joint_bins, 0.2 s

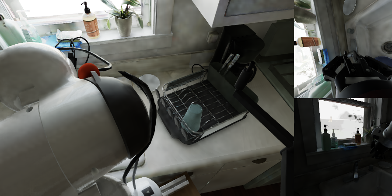R joints 6 -7 1 -138 -73 150 7, 585 15 241, 61 -40 -68, -61 31 -73, 32. Camera -81 -51 835, 57 -25 -78, -40 -92 0

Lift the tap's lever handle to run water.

130 137 131 137 125 126 137 91
